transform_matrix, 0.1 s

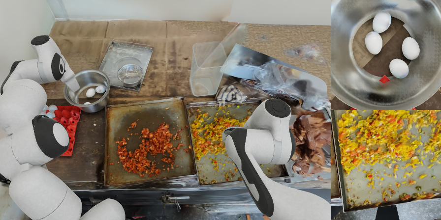R 330 -267 319, 1 1 -100, 0 -100 -1, 78. L 640 523 236, 0 -1 -100, -69 -73 1, 60. Camera 2 20 1164, 48 3 -88, 4 -100 -1
right matrix: 1.000 -0.001 0.013 0.330 -0.001 -1.000 0.014 -0.267 0.013 -0.014 -1.000 0.319; gripper: 0.078
left matrix: 0.728 -0.685 -0.002 0.640 -0.685 -0.728 -0.005 0.523 0.002 0.006 -1.000 0.236; gripper: 0.060

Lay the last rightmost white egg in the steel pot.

done
